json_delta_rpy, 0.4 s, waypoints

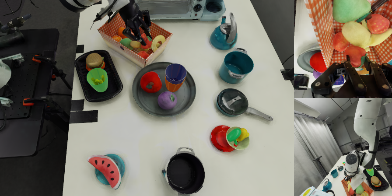R 604 94 107, 44 -32 -84, 66 75 6, 37. Camera 559 -465 692, 4 45 -89, 100 -9 0

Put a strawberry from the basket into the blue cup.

{"arm": {"position": {"x": -18.0, "y": -6.6, "z": 70.9}, "rotation": {"roll": 3.4, "pitch": 6.9, "yaw": 3.5}, "grip": 0.01}}
